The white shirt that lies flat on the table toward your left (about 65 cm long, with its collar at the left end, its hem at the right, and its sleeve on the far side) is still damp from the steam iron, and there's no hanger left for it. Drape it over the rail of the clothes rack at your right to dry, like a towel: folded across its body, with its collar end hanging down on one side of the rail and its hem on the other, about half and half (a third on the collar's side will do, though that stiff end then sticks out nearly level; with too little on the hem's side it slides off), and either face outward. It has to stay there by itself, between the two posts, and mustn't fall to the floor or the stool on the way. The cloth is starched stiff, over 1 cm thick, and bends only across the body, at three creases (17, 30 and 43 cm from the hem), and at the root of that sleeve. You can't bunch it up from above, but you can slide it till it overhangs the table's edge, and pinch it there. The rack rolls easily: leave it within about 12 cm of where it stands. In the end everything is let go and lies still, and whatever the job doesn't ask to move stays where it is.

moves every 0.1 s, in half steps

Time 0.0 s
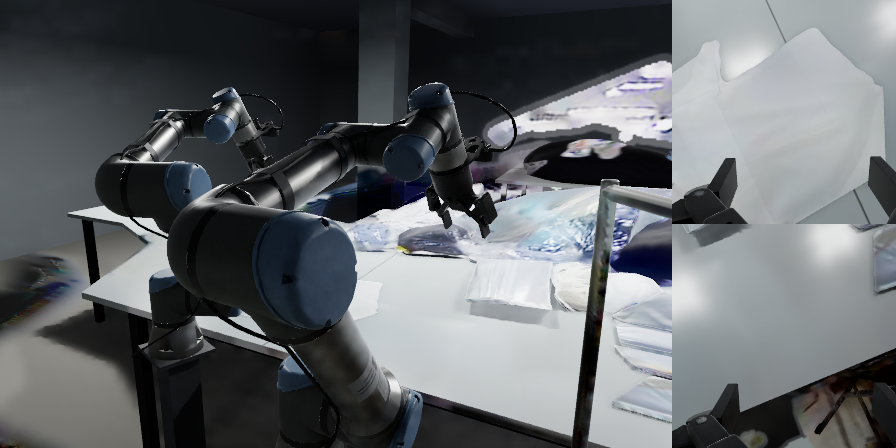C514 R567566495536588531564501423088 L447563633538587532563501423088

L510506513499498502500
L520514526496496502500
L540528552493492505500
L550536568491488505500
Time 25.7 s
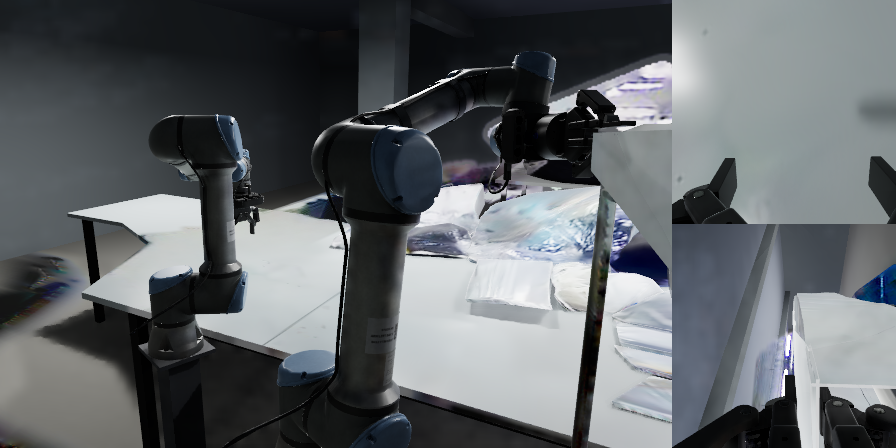C514 R593507411514489402500599489014 L410622684500600500432500427088

R453606498517500501490
R464596497511498486490
R477588500507498469490
R493570499503500454490
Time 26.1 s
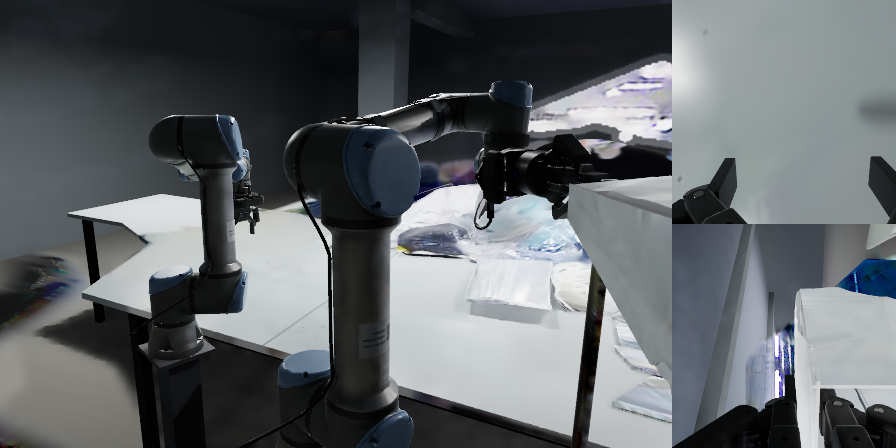C514 R586527411514496401512599497014 L410622684500600500432500427088

R497560500502500453490
R503550500502500453490
R506548499502500453490
R508538499502500458490
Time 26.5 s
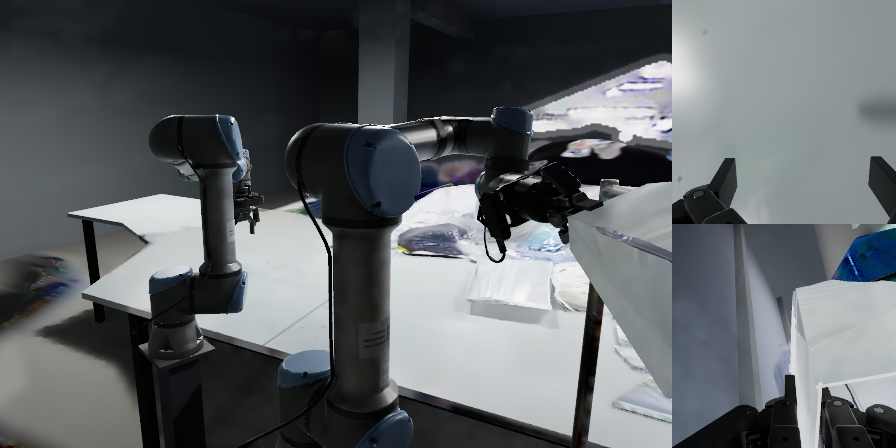C514 R587535411513494401537593499014 L410622684500600500432500427088

R508532499502500463490
R507522501501500473490
R507518501499500479490
R503508500500500490490
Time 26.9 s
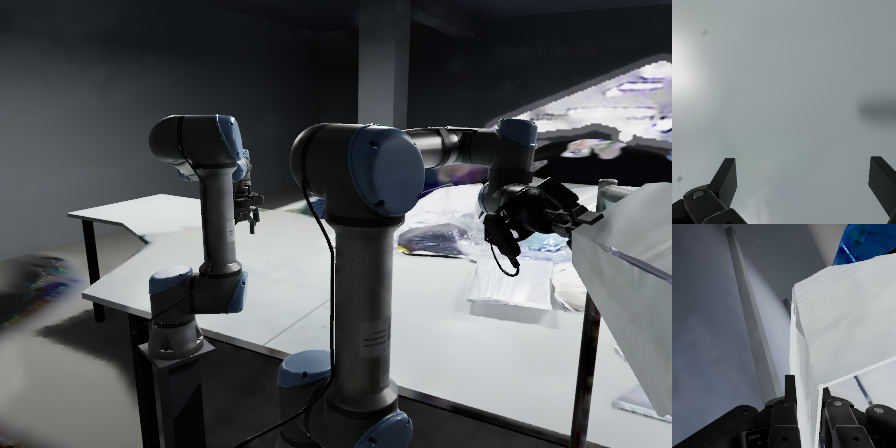C514 R588539411512492401555583500014 L410622684500600500432500427088

R501504498
R500500500
hold
hold
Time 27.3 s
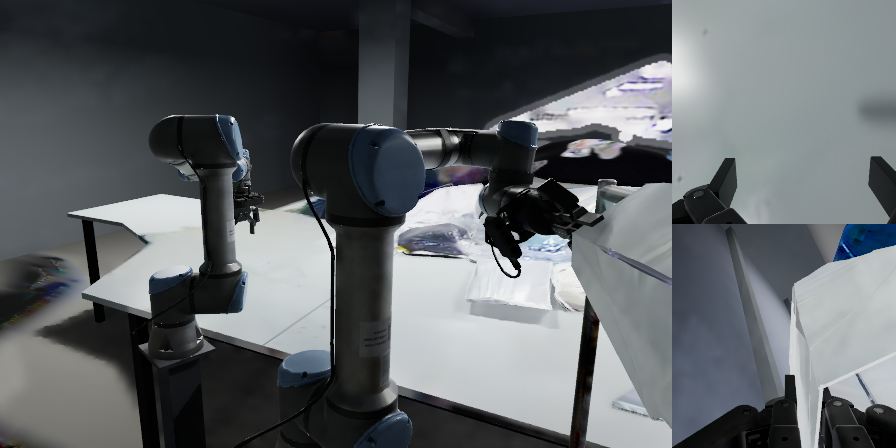C514 R588540411511492401556583500014 L410622684500600500432500427088

hold
hold
hold
hold
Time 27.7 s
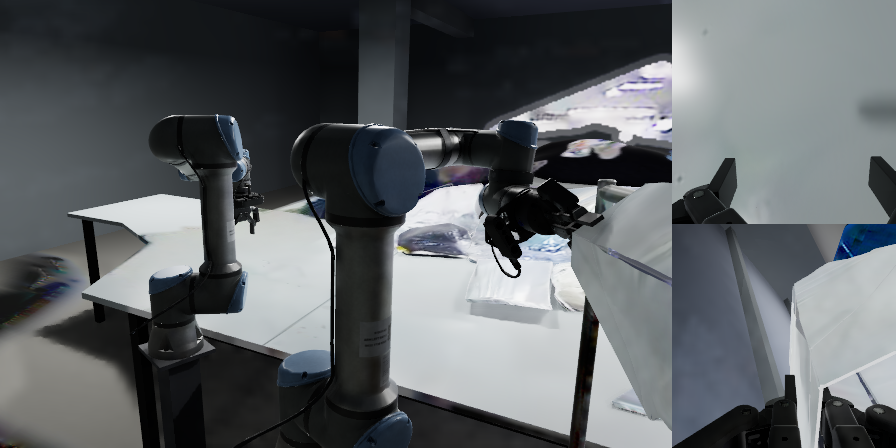C514 R588540411511492401556583500014 L410622684500600500432500427088

hold
hold
hold
hold
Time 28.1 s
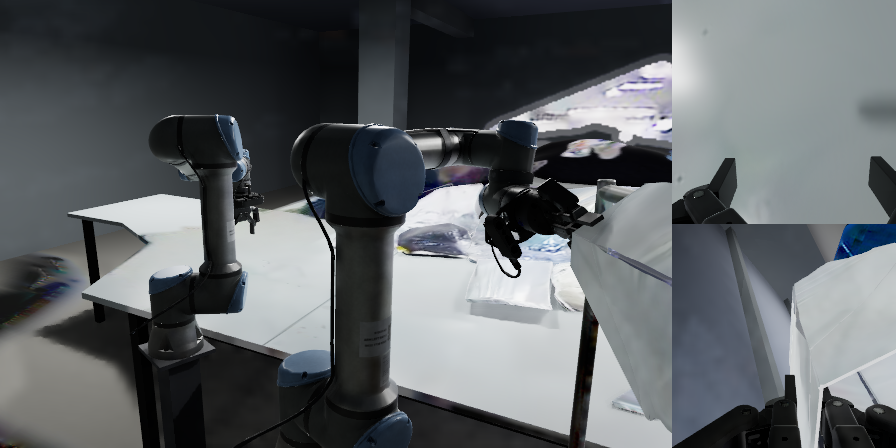C514 R588540411511492401556583500014 L410622684500600500432500427088

hold
hold
hold
hold
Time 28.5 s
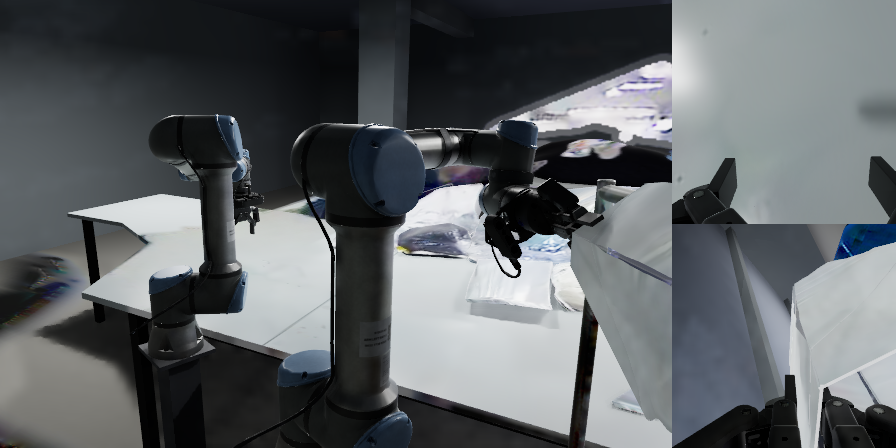C514 R588540411511492401556583500014 L410622684500600500432500427088

hold
hold
hold
hold
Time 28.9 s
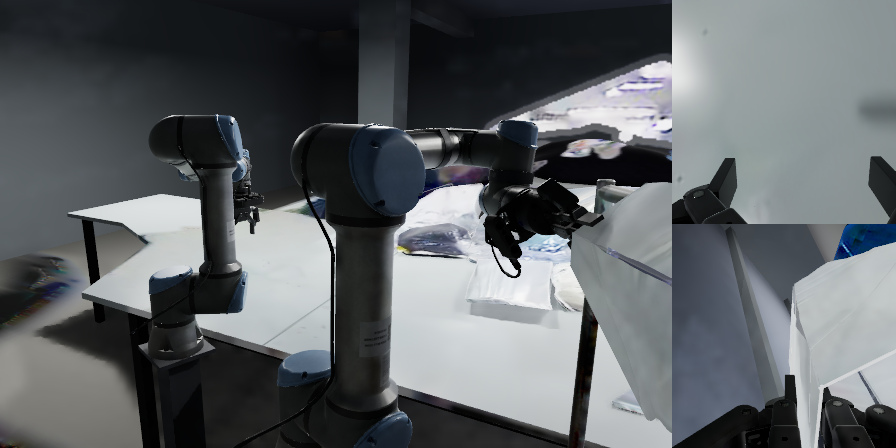C514 R588540411511492401556583500014 L410622684500600500432500427088

hold
hold
hold
hold
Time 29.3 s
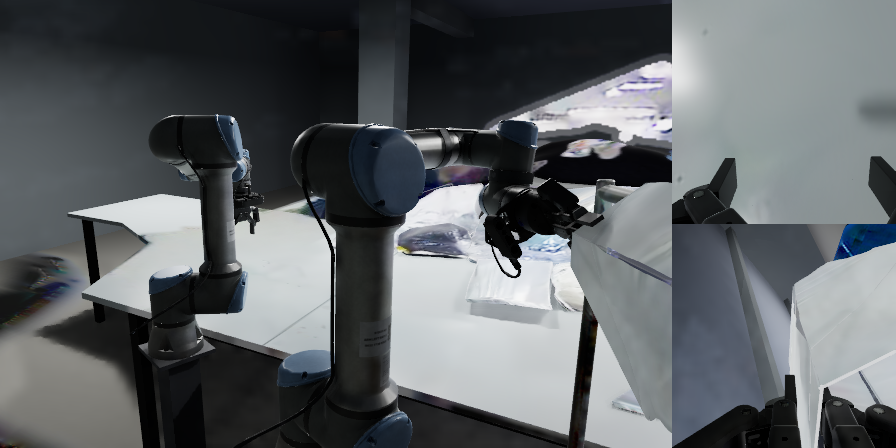C514 R588540411511492401556583500014 L410622684500600500432500427088

hold
hold
hold
hold
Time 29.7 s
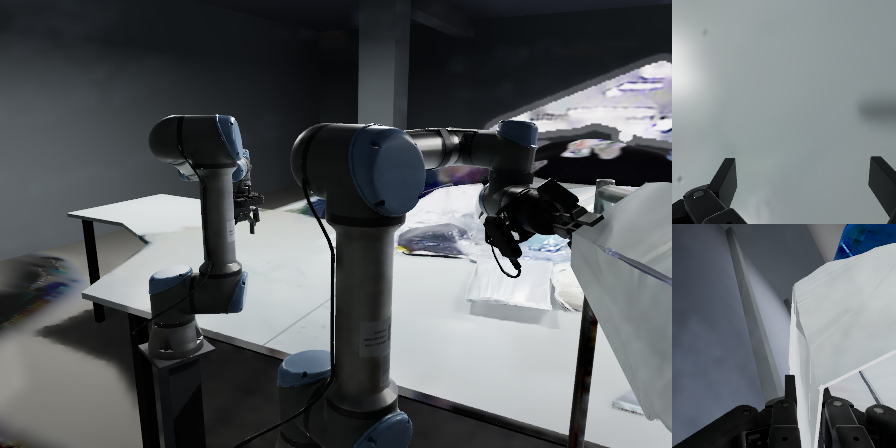C514 R588540411511492401556583500014 L410622684500600500432500427088

hold
hold
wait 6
R500500500500500500526
R500500500500500500526
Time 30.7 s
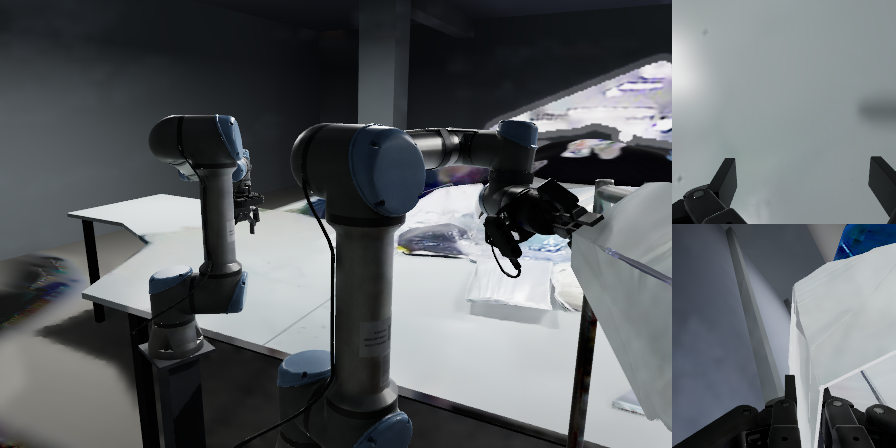C514 R588540411511492401556583500014 L410622684500600500432500427088

R500500500500500500526
R500500500500500500515
hold
hold
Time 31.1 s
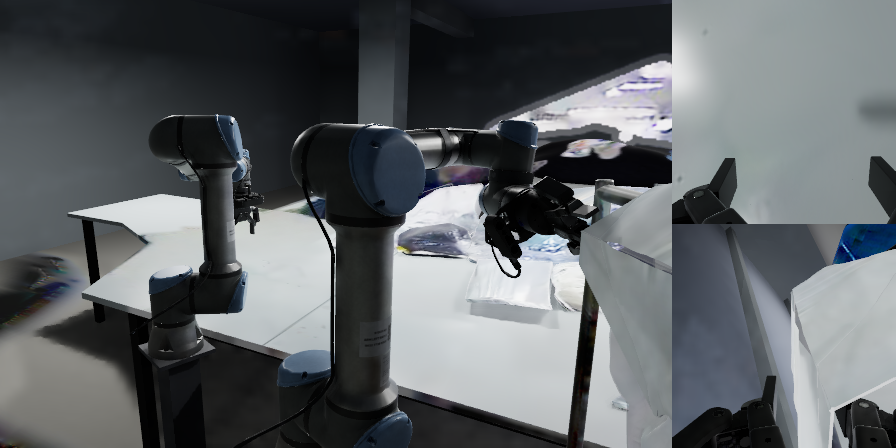C514 R588540411511492401556583500040 L410622684500600500432500427088

hold
hold
hold
hold
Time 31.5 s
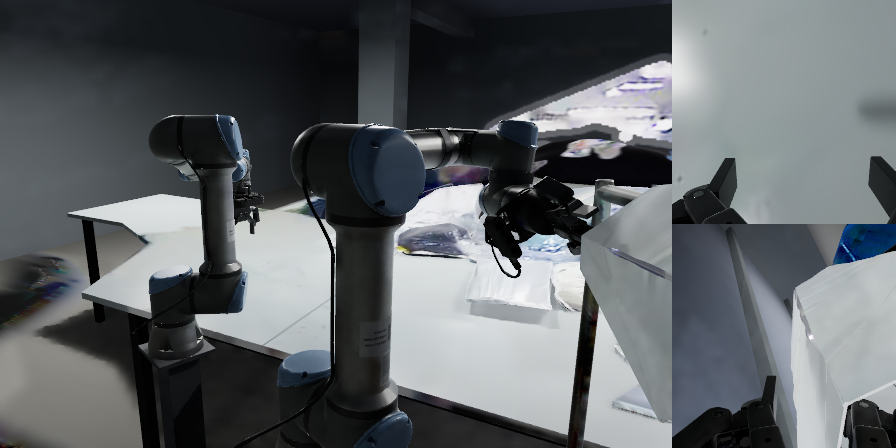C514 R588540411511492401556583500040 L410622684500600500432500427088

hold
hold
R499502514
R496504527
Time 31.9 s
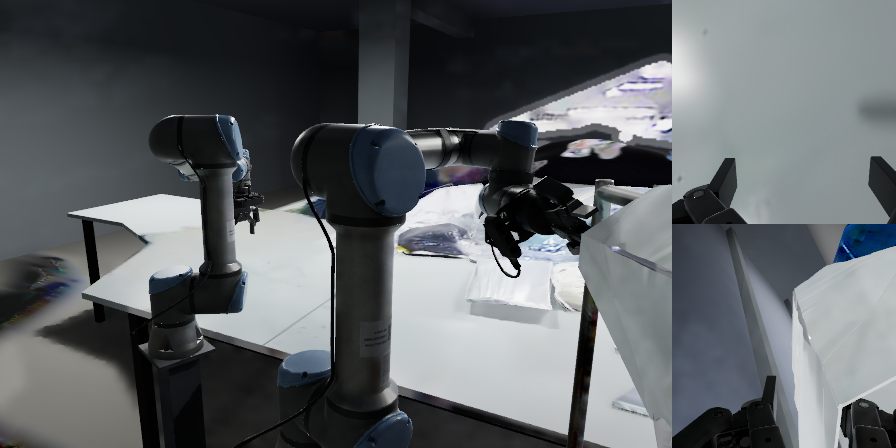C514 R588540411511492401556583500040 L410622684500600500432500427088

R492504552
R489504562
R473506573
R459506570
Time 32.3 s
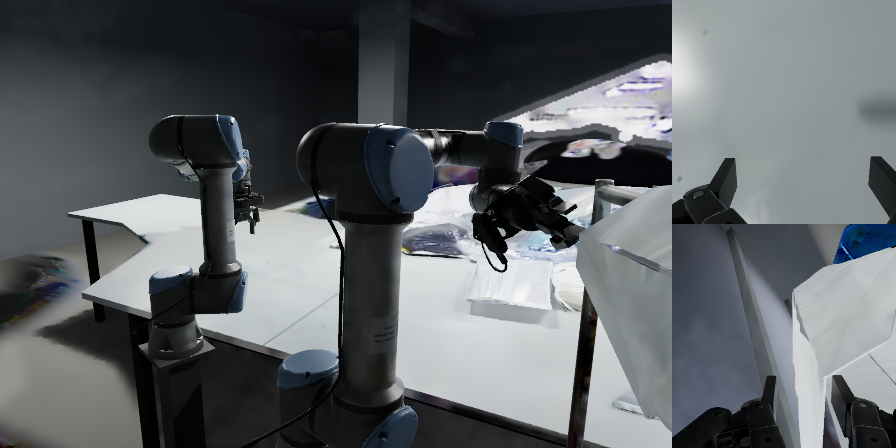C514 R585541423511492401556583500040 L410622684500600500432500427088

R442506563
R432504556
R438504543
R449502531
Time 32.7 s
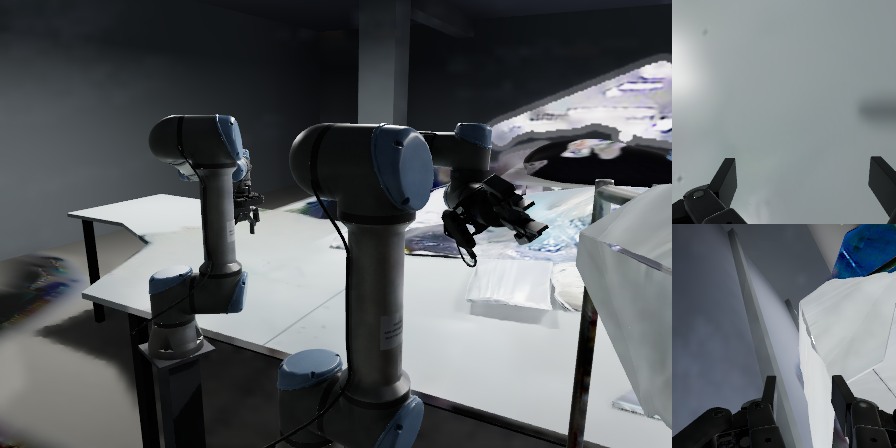C514 R575542432511492401556583500040 L410622684500600500432500427088

R473500514
R488500506
hold
hold
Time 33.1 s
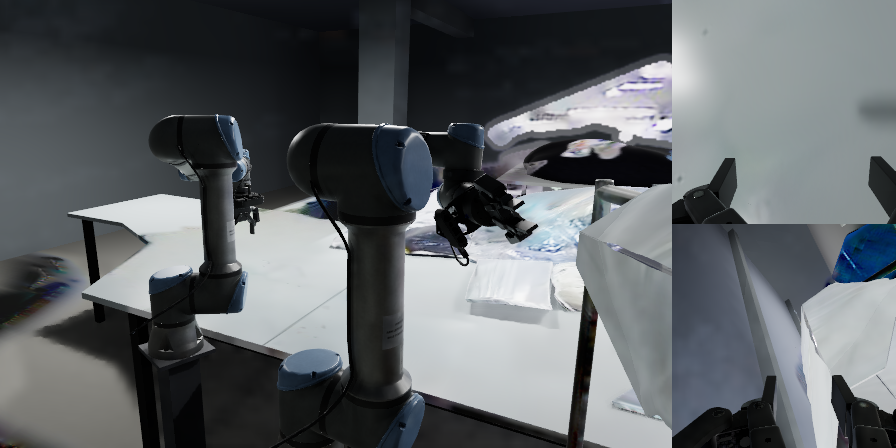C514 R571542434511492401556583500040 L410622684500600500432500427088

hold
hold
hold
hold
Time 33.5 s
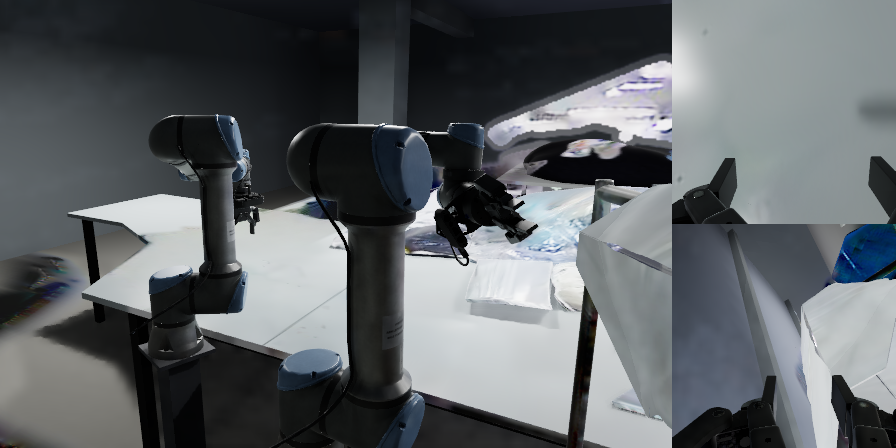C514 R571542434511492401556583500040 L410622684500600500432500427088

hold
hold
hold
hold
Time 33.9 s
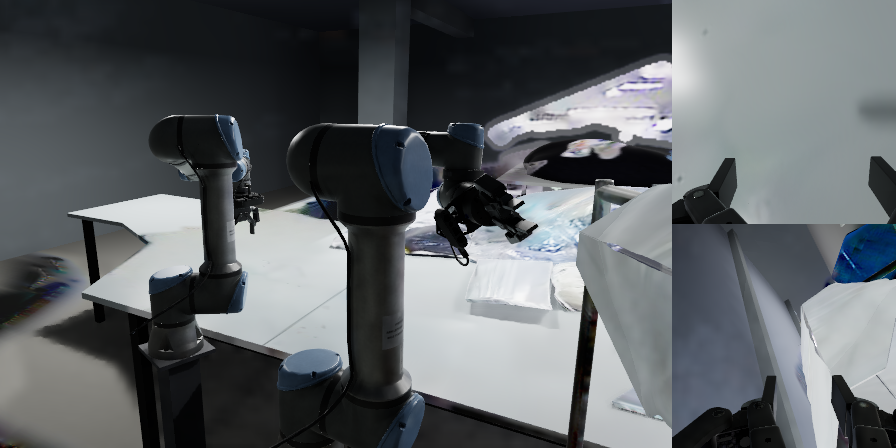C514 R571542434511492401556583500040 L410622684500600500432500427088

hold
hold
hold
hold
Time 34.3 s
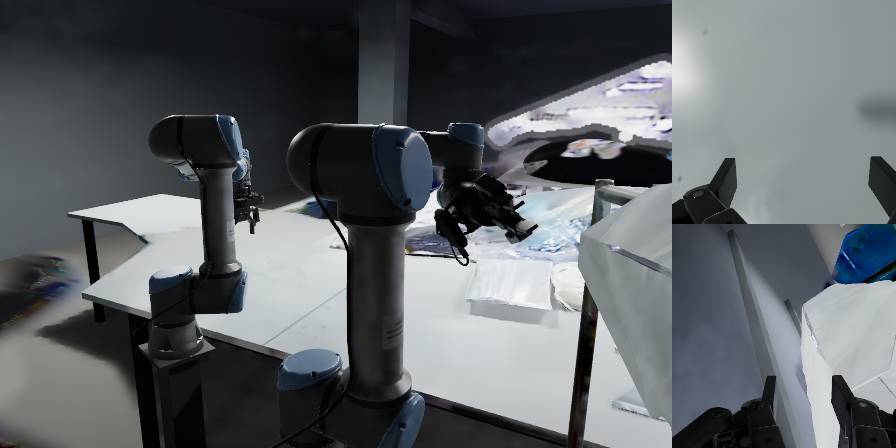C514 R571542434511492401556583500040 L410622684500600500432500427088

done
